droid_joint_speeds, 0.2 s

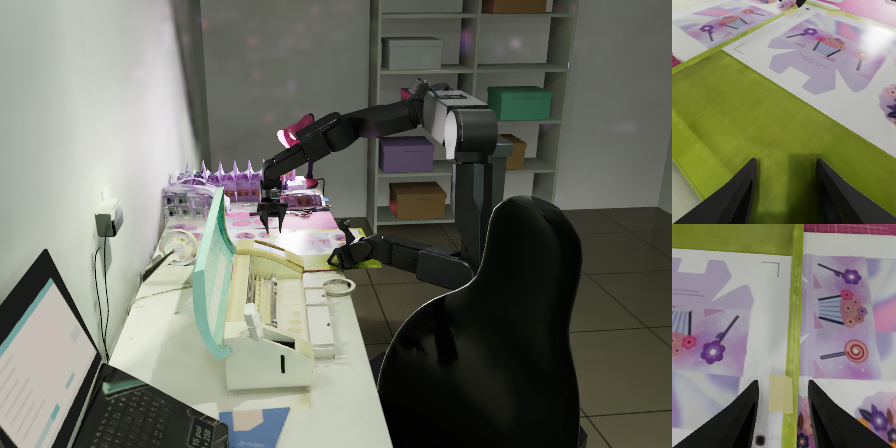R joints -68 31 101 -34 -1 60 -48, 518 -259 37, -4 67 -74, 99 12 5, 38. L joints 1 -15 -45 99 10 -2 -29, 330 -42 16, 60 -63 -50, -73 -68 -2, 45. Camera 502 1789 805, -9 -94 -34, -100 9 0

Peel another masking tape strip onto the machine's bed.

[0.04, -0.06, 0.04, 0.13, 0.05, -0.05, -0.10, 0.62, 0.00, 0.00, 0.00, 0.00, 0.00, 0.00, 0.00, 0.55]
